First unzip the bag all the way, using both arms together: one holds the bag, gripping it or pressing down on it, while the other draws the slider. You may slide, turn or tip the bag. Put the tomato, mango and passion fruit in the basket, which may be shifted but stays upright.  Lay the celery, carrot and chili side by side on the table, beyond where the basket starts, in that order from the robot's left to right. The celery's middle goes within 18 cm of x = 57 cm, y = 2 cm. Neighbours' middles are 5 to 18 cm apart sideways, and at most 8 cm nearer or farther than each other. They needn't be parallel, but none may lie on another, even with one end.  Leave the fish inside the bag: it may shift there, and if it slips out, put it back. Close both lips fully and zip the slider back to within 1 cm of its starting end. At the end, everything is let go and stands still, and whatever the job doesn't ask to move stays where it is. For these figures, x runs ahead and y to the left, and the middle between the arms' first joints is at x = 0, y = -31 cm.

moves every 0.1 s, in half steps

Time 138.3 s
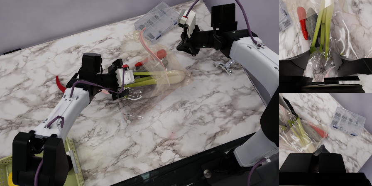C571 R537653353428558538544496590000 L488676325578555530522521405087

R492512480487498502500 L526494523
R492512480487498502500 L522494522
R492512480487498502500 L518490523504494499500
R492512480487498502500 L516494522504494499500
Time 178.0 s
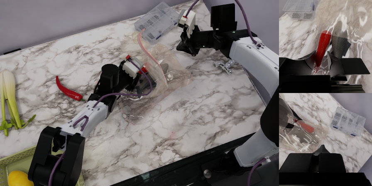C571 R537653353428558538544495590000 L496679336558541570574508433044

R492510480487498502500 L499494502
R492510480487498502500
R492510480489498503500 L498498499500500500460
R492510480487498502500 L498498499500500500460
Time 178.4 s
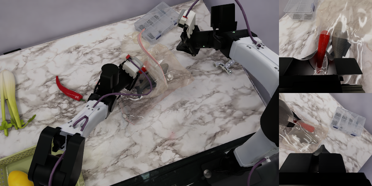C571 R537653353428558538544495590000 L496679336558541570574509434028

R492510480487498502500 L500498500500500500469
R492510480487498502500 L500498500500500500475
R492510480487498502500 L500498500500500500475
R492510480487498502500 L500498500500500500475
R492510480487498502500
R492510480489498503500
R492510480489498503500 L488490492
R492510480487498502500 L474482483
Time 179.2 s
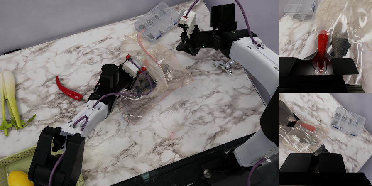C571 R537653353428558538544495590000 L496679336558541570574509434026

R492510480487498502500 L463468473
R492510480489498503500 L457452465
R492510480487498502500 L451432465
R494510481487498502500 L450416467
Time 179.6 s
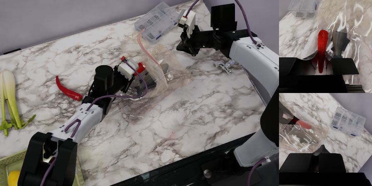C571 R537653353428558538544495590000 L491675333557542571575509434026

R492510480487498502500 L465432473
R492510480487498502500 L480458477
R492510480487498502500 L491484482
R494510481487498502500 L492490487
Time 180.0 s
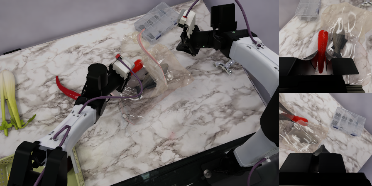C571 R537653353428558538544495590000 L489669331557541571575509434026

R494510481487498502500 L492490487
R494510481487498502500 L492490487
R494510481487498502500 L493488489
R494510481487498502500 L497484497
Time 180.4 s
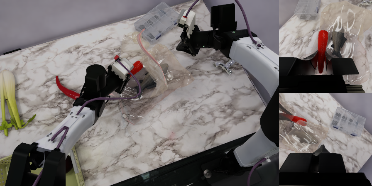C571 R537653353428558538544495590000 L488669330558541570574509433026

R494510481487498502500 L500488500
R494510481487498502500
R494510481487498502500
R494510481487498502500 L500504500
R494510481487498502500 L500504500
R494510481487498502500 L500504500
R494510481487498502500 L500504500
R494510481487498502500 L500504500
R494510481487498502500 L500504500
R494510481489498503500 L500504500
R494510481487498502500 L500504500
R494510481487498502500 L472500489498492499490
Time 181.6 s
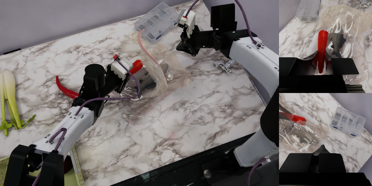C571 R537653353428558538544495590000 L488668330559541570574509433026

R494510481487498502500 L444496479498484499490
R494510481487498502500 L419490471500478500490
R494510481487498502500 L406472477504472499490
R494510481487498502500 L427460493509474499490
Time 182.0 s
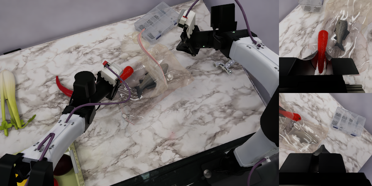C571 R537653353428558538544496590000 L476669323552545573579507439026

R494510481487498502500 L428462495509472499490
R494510481487498502500 L425470492509472499490
R494510481489498503500 L416478485505470497490
R494510481489498503500 L408478486505466497490
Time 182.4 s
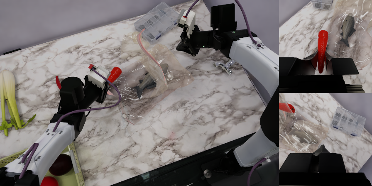C571 R537653353428558538544496590000 L465667320543545578585508448026

R494510481487498502500 L406474492507464498490
R494510481487498502500 L406476492507464498490
R494510481489498501500 L399480494507460498490
R494510481489498501500 L397484493505458497490
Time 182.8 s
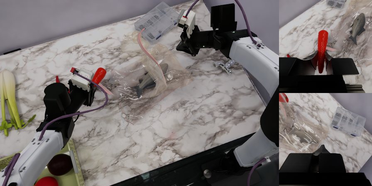C571 R537653353428558538544496590000 L451665317531544584592509462026

R494510481487498500500 L403488493504460499490
R494510481487498500500 L402490497504458499490
R494510481489498501500 L401490499504458499490
R494510481489498501500 L407490501507460498490
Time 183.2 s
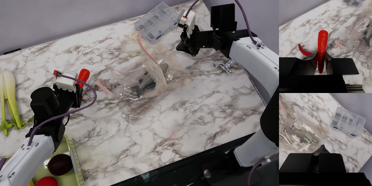C571 R537653353428558538544496590000 L437666315515545588597509479026

R494510481487498502500 L405494502507458498490
R494510481487498500500 L402496503507456498490
R494510481487498500500 L414496505506460500490
R494510481489498501500 L410502506504458499490
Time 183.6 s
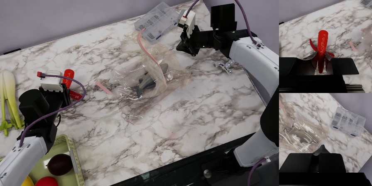C571 R537653353428558538544496590000 L426666315501545589599510494026

R494510481489498501500 L407512507504456499490
R494510481487498500500 L417514510504460499490
R494510481487498500500 L410522512504456499490
R494510481487498502500 L406528515503454499490
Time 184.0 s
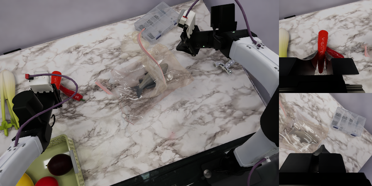C571 R537653353428558538544496590000 L413669313484546587599510513026

R494510481489498503500 L416520518504458499490
R494510481487498500500 L412514524506458500490
R494510481487498500500 L416510525508460501490
R494510481489498501500 L422510525510462501490
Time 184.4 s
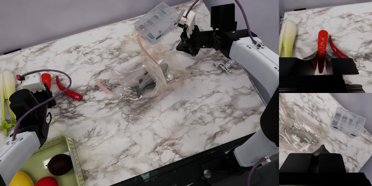C571 R537653353428558538544496590000 L402673314470547583595511529026

R494510481489498503500 L432516522508466503490
R494510481489498501500 L444518517508470503490
R494510481487498500500 L454516518508476503490
R494510481487498500500 L460510518510478501490
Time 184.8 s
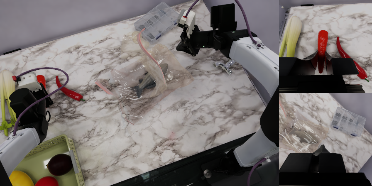C571 R537653353428558538544496590000 L397677314461548579592512538026

R494510481489498501500 L467508518510482501490
R494510481489498501500 L474508521510486501490
R494510481487498502500 L479510520510490501490
R494510481487498500500 L481512519510490501490
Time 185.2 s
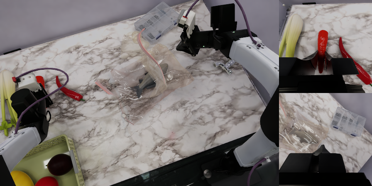C571 R537653353428558538544496590000 L395678314459547578591512541026

R494510481487498500500 L482514517508490501490
R494510481489498501500 L484512516506490500490
R494510481489498501500 L485512512506492500490
R494510481487498500500 L485510512504492499490
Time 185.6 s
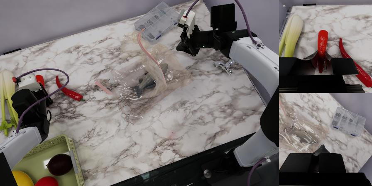C571 R537653353428558538544496590000 L395679315458545579590511541026

R494510481487498500500 L486510510504492501490
R494510481487498500500 L486510510504492501490
R494510481489498501500 L486510510504492501490
R494510481487498500500 L487508508503492499490
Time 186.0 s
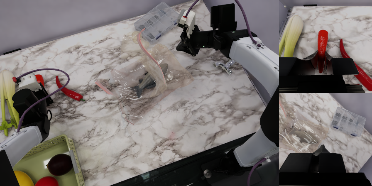C571 R537653353428558538544496590000 L394680316457544579590511543026

R494510481487498500500 L491506503501494498490
R494510481487498500500 L494504500
R494510481489498501500 L496502499
R494510481489498501500
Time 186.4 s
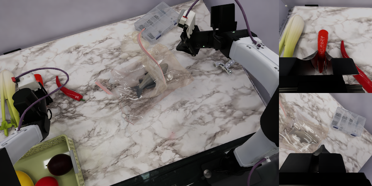C571 R537653353428558538544496590000 L393680317456543578589510545026

R494510481487498500500
R494510481487498500500
R494510481489498501500
R494510481489498501500
R494510481487498500500
R494510481487498500500
R494510481489498501500
R494510481489498501500
R494510481487498500500 L503502499500500500520
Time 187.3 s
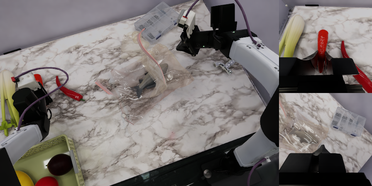C571 R537653353428558538544496590000 L393680317455544578589510545026

R494510481487498502500 L501502498500500500520
R494510481489498501500 L501502498500500500519
R494510481487498500500
R494510481487498500500
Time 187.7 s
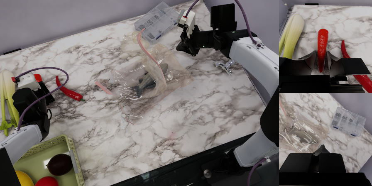C571 R537653353428558538544496590000 L393680316455545578589510545045

R494510481487498500500
R494510481489498501500
R494510481489498503500
R494510481489498501500
R494510481489498501500 L509476486
R494510481487498500500 L518454472
R494510481487498500500 L525432458
R494510481489498501500 L530408455
R494510481489498503500 L545414466504516501500
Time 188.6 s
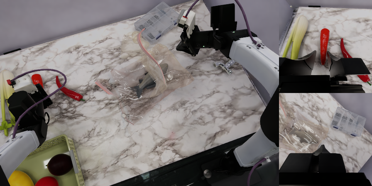C571 R537653353428558538544496590000 L394675312455544577588510546045

R494510481489498501500 L568444472499532497500
R494510481487498500500 L589480475492546497500
R494510481489498501500 L601496476489556496500
R494510481489498501500 L606494480491562497500
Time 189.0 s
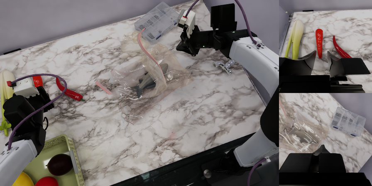C571 R537653353428558538544496590000 L402668308468544584594509532045

R494510481487498500500 L605482482494564498500
R494510481487498500500 L607478483496566499500
R494510481489498503500 L609480482497566497500
R494510481487498500500 L611486478495566496500
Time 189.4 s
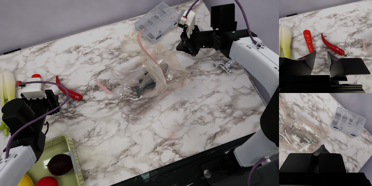C571 R537653353428558538544496590000 L414665307491545589600507506045

R494510481489498501500 L611490476495566496500
R494510481489498501500 L613494472494568498500
R494510481489498501500 L613496470495568496500
R494510481487498502500 L614500468495568496500
